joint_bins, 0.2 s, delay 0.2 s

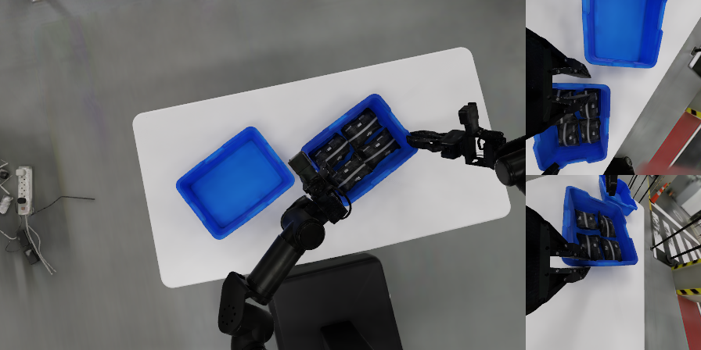R joints -64 -49 89 -56 -84 27 29, 560 -297 79, 39 52 -76, 39 -84 -37, 17. L joints -42 20 -55 -87 111 13 73, 526 40 118, 41 -5 -91, 41 -88 24, 42. Camera 459 209 1233, 7 -1 -100, -21 -98 0

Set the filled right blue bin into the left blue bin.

128 128 128 128 128 128 128 0 127 128 128 129 129 129 128 105
